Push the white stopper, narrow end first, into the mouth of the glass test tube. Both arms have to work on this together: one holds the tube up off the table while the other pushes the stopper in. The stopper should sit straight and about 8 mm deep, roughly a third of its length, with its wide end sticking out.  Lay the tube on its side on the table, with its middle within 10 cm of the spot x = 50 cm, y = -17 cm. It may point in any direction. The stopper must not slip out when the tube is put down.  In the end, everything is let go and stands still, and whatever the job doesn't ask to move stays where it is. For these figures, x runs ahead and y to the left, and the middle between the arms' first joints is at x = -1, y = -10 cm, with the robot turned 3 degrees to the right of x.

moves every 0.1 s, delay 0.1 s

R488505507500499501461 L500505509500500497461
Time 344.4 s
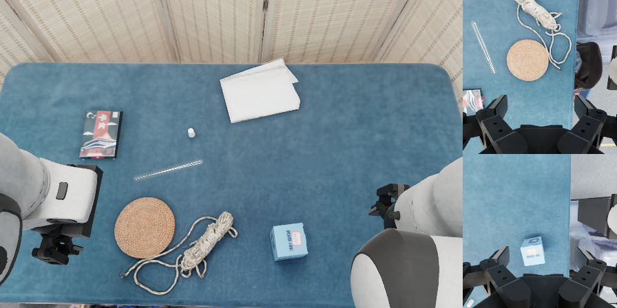C568 R561643267498600498493498400085e554557150 L437641275500600500495500400085e429557158

R476510514500498501461 L500509518499500494461
R468514519500497501465 L500513525499501493465
R470513519500498501474 L501512525499501494475
R472510518500498502484 L502510522500501493485
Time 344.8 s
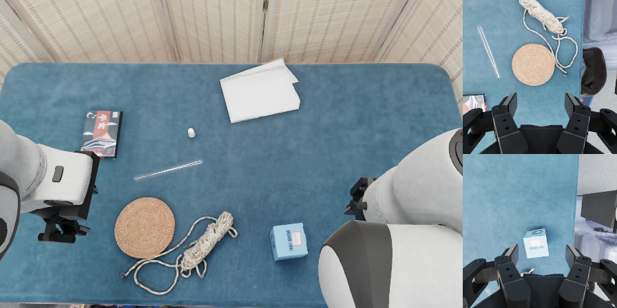C568 R551647272497600499496498400057e555555156 L436645282508600499495499400056e429554166

R472511518500498501494 L500510521499501493495
R470512518500498501500 L500510523499500493500
R470512518500497501500 L502510524499500493500
R471511517499498502500 L502510523500501493500
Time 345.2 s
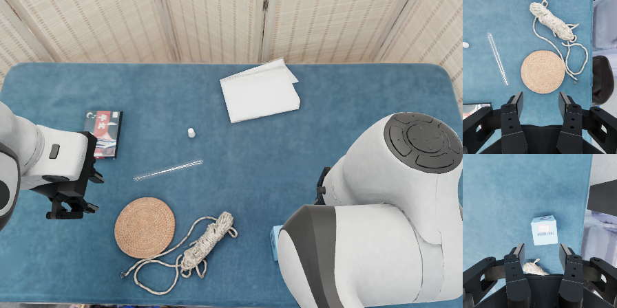C568 R539652278495600499500499400046e555552166 L436650291517598498495499400046e428551178

R472512518499498502500 L500511522500501493500
R472512518500498502500 L501511523499501493500
R471512518500498501500 L501511523499501494500
R470511517500497501500 L500511523499500494500
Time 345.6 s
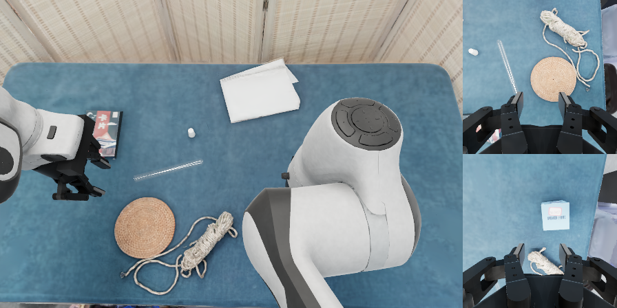C568 R527657285493600498504498400046e554550178 L436654300527596497493499400046e427549190

R470512519500497501500 L501510523500500493500
R471512518500498502500 L500510523500501493500
R472512517500498502500 L500511523499501493500
R471512518500498502500 L501511523499501493500
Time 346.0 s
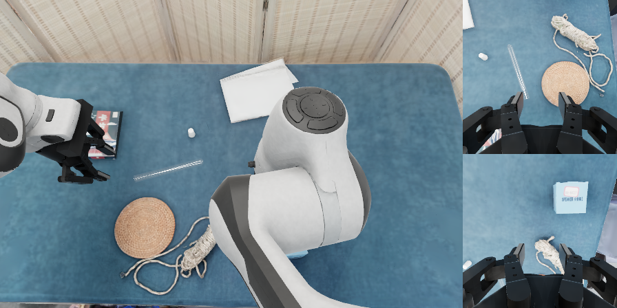C568 R515662292491600498508499400046e552550190 L436659309536593497493499400046e428550203

R471512518500498501500 L501510523499501493500
R470512518499498501500 L501510523499500493500
R471512518500498501500 L501510522499500493500
R472512518500497501500 L499510522500501493500
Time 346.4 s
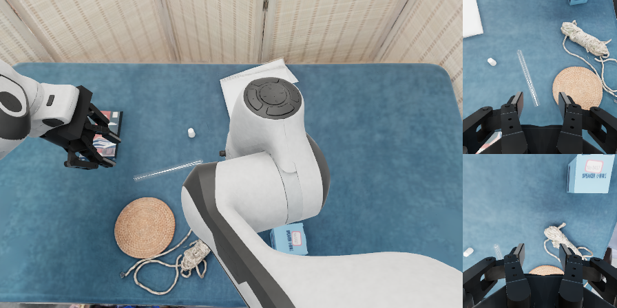C568 R502667299489599497511499401046e549551202 L436664318545589496493499400046e429553216

R472513518 L500510522499501493500
R471512518500498501500 L500510523499501493500
R471511519500497501500 L500510524499501493500
R472512518500497501500 L500510523499500493500
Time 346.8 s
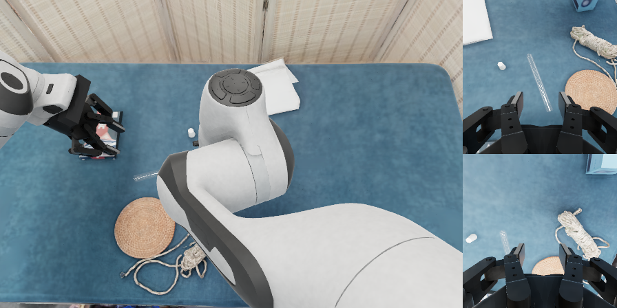C568 R489672306487599497516499401046e545556214 L436669328554584494491499400046e429559229

R472512518500498501500 L500510523500500493500
R471512518500498501500 L500511522500501493500
R472512518499498501500 L501511522499501493500
R471512519500498501500 L500510523499501493500
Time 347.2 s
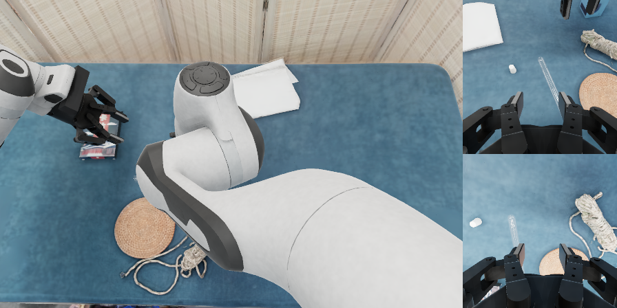C568 R478676312486599497519499402046e542560224 L436673336561579494491499400046e428564239

R472513518500497501500 L500509524500501494500
R472513517 L500510523499501493500
R473513517499498501500 L501510522499500493500
R476512516499498501500 L500510521499500494500
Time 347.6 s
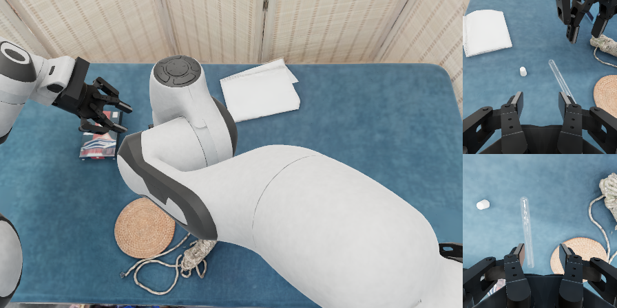C568 R466682319484599496522500403046e537567233 L436677345568573493490499400046e426573249

R484509511 L500505514500501496500
R490511506500499500500 L501503512500501496500
R493512504 L500504511500500496500
R493514505 L499506511500500497500
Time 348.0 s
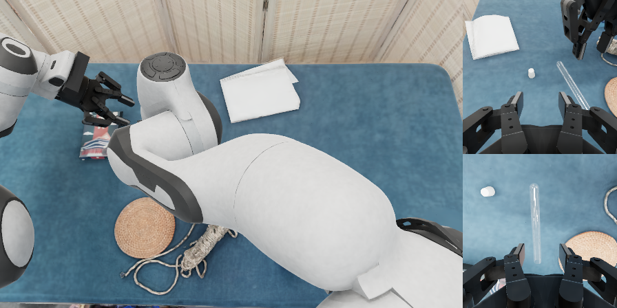C568 R460686323483598495524499403046e534573239 L436680351572569492490500401046e423580255

R495512505500499500500 L500505509500501498500
R496508504 L501501507500500498500
R497506503 L500502506499500498500
R496507503 L499503505499500498500
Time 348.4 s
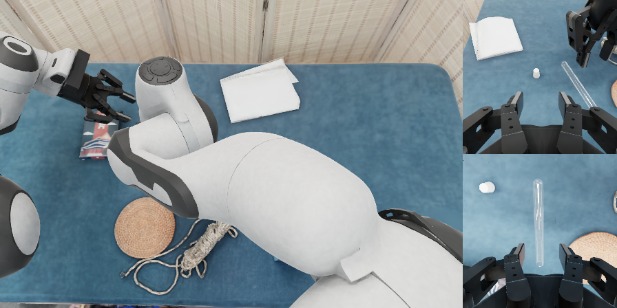C568 R458690324483598495525499403046e532577242 L435682354574566492490500401046e421584258

R496508503 L500503506
R496508503 L501502506500500498500
R498506502 L501501504
R499503501 L500501502
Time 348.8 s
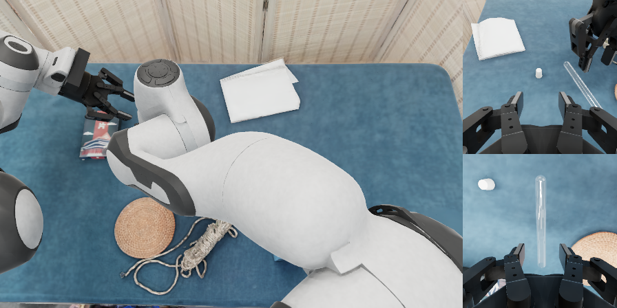C568 R456693325483598495525499403046e531578243 L435683356576565492489500401046e420587260

hold
hold
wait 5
R500515500500499500490
R500530500500499500490
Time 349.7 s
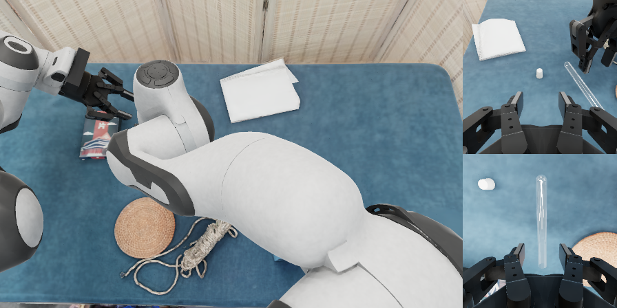C568 R456694325483598495525499403045e531580243 L435683357576565492489500401046e420587260

R500531500501499500493
R500528501
R499525500
R499525499
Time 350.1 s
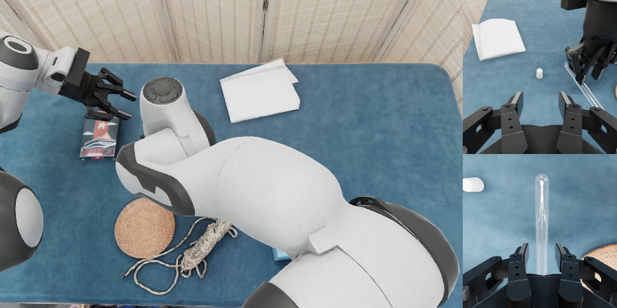C568 R456706325484599495526500404036e529585247 L435683357576564492489500401046e420587260

R499519501
R500508502
R500505501
R500508499
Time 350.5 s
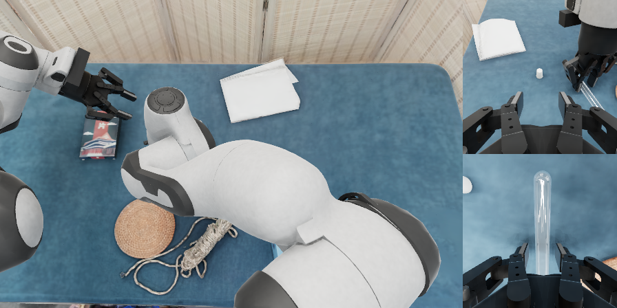C568 R456713325484599495526500404036e528588249 L435683357576564492489500401046e420587260

R499504500500499501464
R500500501500499501464
R500500500500500500468
R500500499499500500478
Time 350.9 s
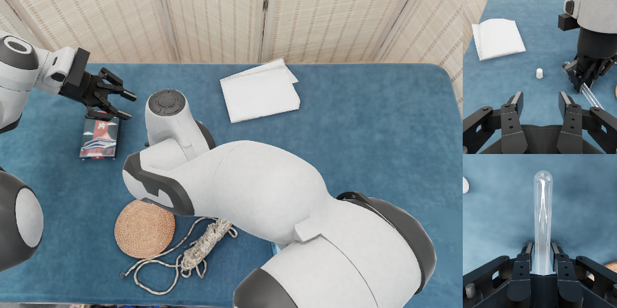C568 R456715325483599496527500404021e527589250 L435683357576564492489500401046e420587260

R500501499499500500481
R500501499500500500481
R500501500500500501481
hold
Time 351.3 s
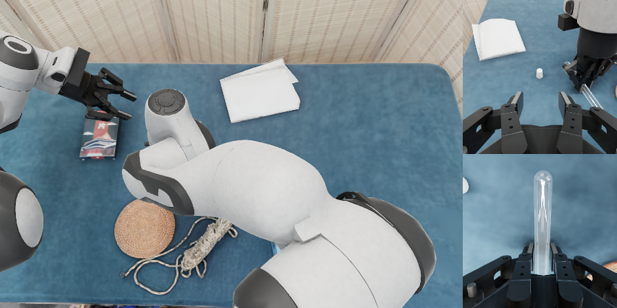C568 R456715325484599495527500404019e527589250 L435683357576564492489500401046e420587260

hold
hold
hold
R500486499
R500470499
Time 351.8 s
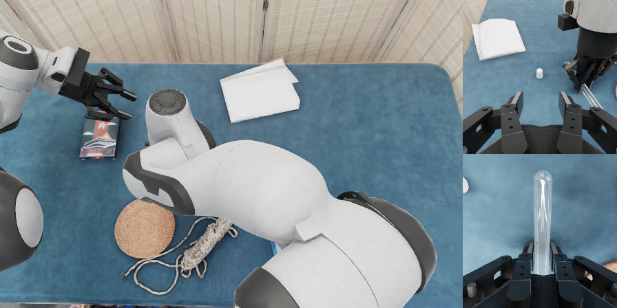C568 R456714325483598495527500404019e528589249 L435683357576564492489500401046e420587260

R501461499
R509463497
R517472496499502500490
R519476496
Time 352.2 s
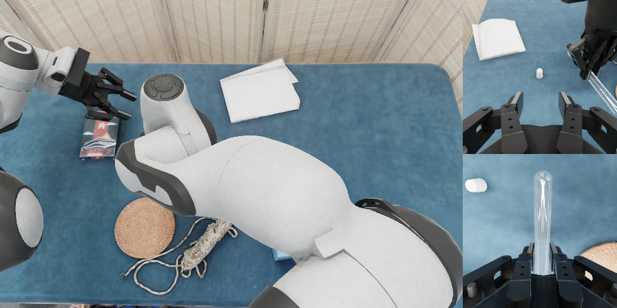C568 R458701325483598495526500404019e530581245 L435683357576564492489500401046e420587260

R524481495500503500490
R529490493500504500490
R533496493500504500490
R534495495501503500490 L505504500
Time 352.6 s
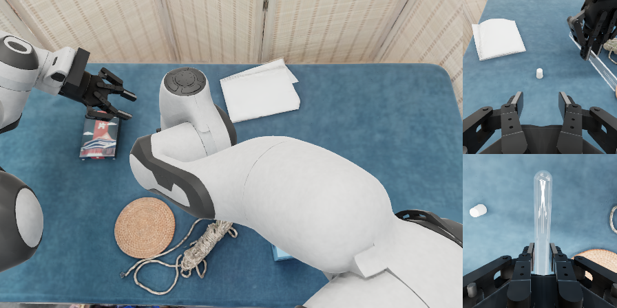C568 R469696323483598496521499402019e536574241 L435683357576564492489500401046e420587260

R532495494500504500490 L510507499
R531497493500504500490 L512510499
R532498494500503500490 L512509499
R533497495501503500490 L511509499
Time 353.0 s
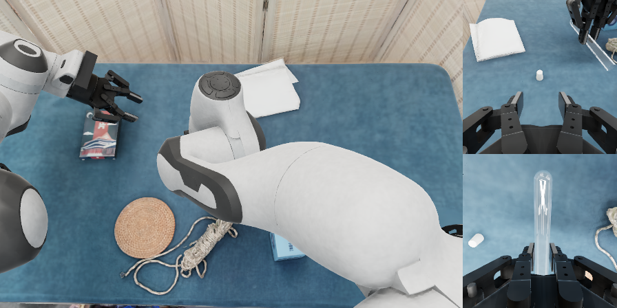C568 R484695321483598497516499401019e542569236 L440686356576564491489499401046e421588261

R532496494501504500490 L510509498
R532496494500504501490 L511510498
R532497494500504500490 L511509498
R532497495500503500490 L511508499
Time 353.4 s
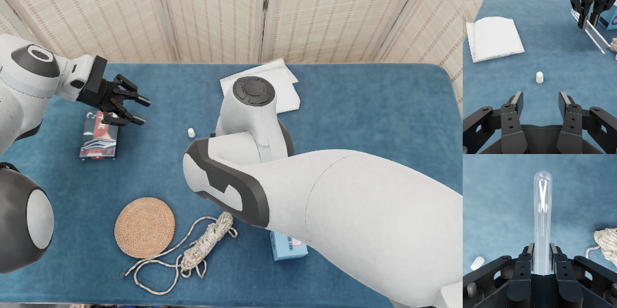C568 R497695319483598498510499401019e546565233 L444689356576564491489499401046e423588261

R532497494501503500490 L511509499
R532496493500504501490 L511509499
R532497494500504500490 L511509498
R532497495500503500490 L511509498
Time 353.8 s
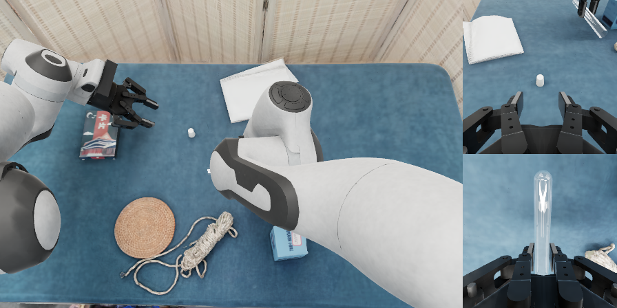C568 R511694317483598499505499400019e550562229 L448692356576564491489499401046e424589262

R532497495501504500490 L511509498
R532497494501504500490 L511509499
R533496494500503500490 L511509499
R530497495500503500490 L511509499
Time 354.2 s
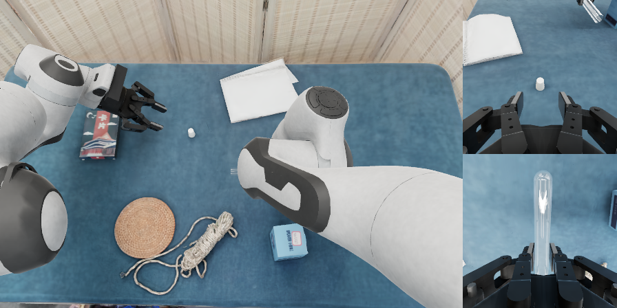C568 R525694316483599500499500400019e553560226 L453696355576564491489499401046e426590262

R529497495500503501490 L510508498
R518497496 L506506499
R512497497500502500490 L504504499
R511497498 L504504499
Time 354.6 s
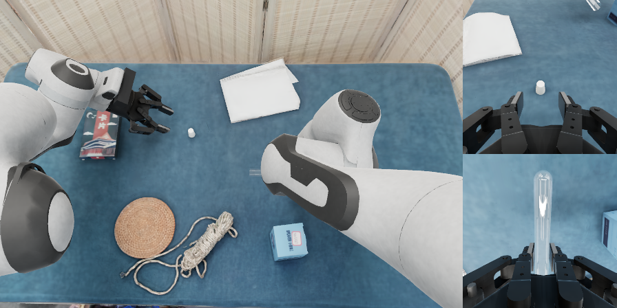C568 R535694314482598500495500400019e556559224 L457699355576564491489499401046e427590263

R516497497500502500490 L506505499
R514497498 L505504499
R509497498 L503503499
R506498498500501500490 L502502499
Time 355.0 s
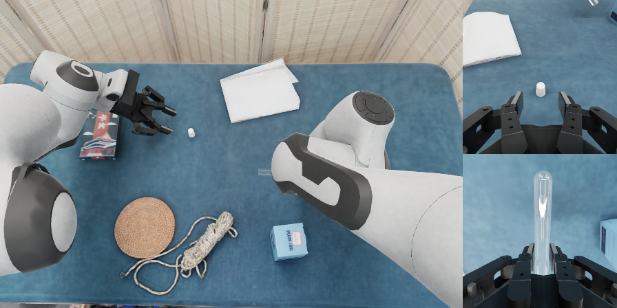C568 R540694314482598501493500400019e557558223 L459700355576564491489499401046e428591263

R507497498 L502503499
R508497498 L503503500
R507497498500501500490 L503503500
R505498499 L502502500
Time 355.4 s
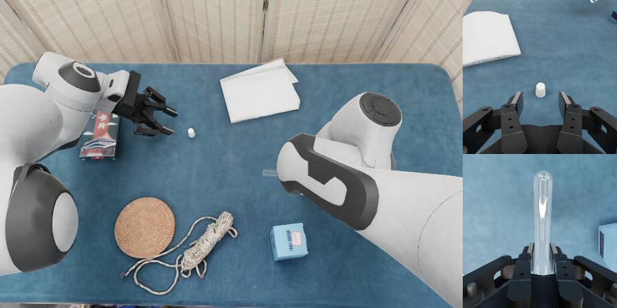C568 R543694313483598501492500400019e557558222 L459701355576564491489499401046e428591263

R503498499
R500497500
R500497500
R500497500
R500497500
hold
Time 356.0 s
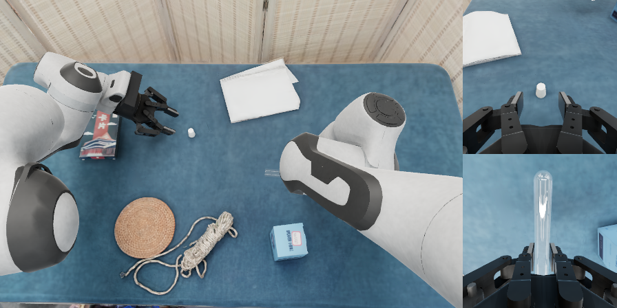C568 R544693313483598501491500400019e558558222 L460701355576564492489500401046e428591263

hold
hold
hold
L507508498500500500490
L514516497500500500490
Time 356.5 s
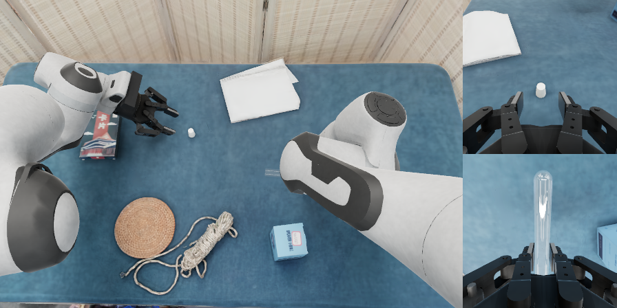C568 R544693313482598501491500400019e558558222 L460702355576564492489500401044e429592263

L519522498500500500493
L516518500
L509510501
L506507501
